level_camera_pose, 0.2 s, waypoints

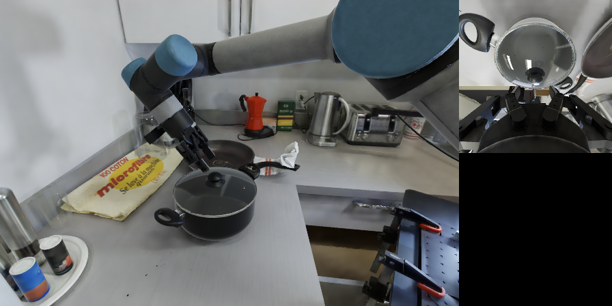R -61 297 546, 57 81 -8, 13 1 99, 67. Camera 921, 0 45 90, 100 0 0
R485574386557581492513501599067

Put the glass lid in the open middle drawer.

R486577386557582492513500599067
